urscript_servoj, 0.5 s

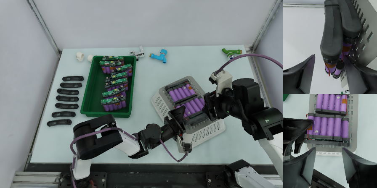R joints 19 49 63 -52 -9 -6, 216 -205 263, 68 40 -62, 50 -86 0, 50. L joints -67 112 39 71 -9 88, 244 -117 151, 53 -85 -2, -4 0 -100, 56. Camera -177 4 963, 54 6 -84, 2 -100 -6
servoj([0.3379, 0.8637, 1.0940, -0.9117, -0.1516, -0.1064]) # right
rq_move(108) # right
servoj([-1.1744, 1.9566, 0.6876, 1.2391, -0.1519, 1.5310]) # left
rq_move(92) # left

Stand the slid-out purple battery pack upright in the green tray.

servoj([-1.1744, 1.9665, 0.6829, 1.2574, -0.1518, 1.5366]) # left
rq_move(255) # left
